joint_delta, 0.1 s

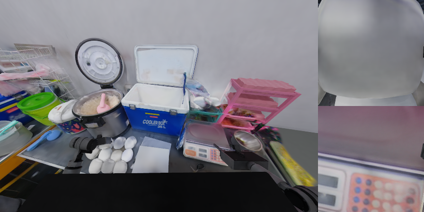R joints 66 -70 -67 -138 28 64 3, 407 -409 193, 81 -2 -59, -3 -100 0, 92. L joints -85 -92 101 -124 12 93 -17, 501 427 63, 46 9 -88, 18 -98 0, 81. Torso joints 666. Base. Camera 139 -2 746, 77 -1 -64, -1 -100 0

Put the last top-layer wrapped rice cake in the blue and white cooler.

L499499503479502523500492 B500500500
